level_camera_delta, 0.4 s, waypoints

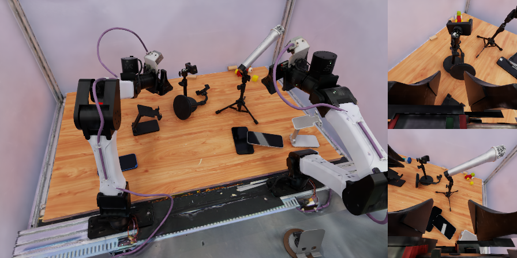R 277 474 739, -44 14 89, 87 -16 46, 86. L -119 600 867, 64 28 72, 75 -4 -66, 58. Camera 779, 0 70 71, 100 0 0

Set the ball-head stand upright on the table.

L538487547511518495499
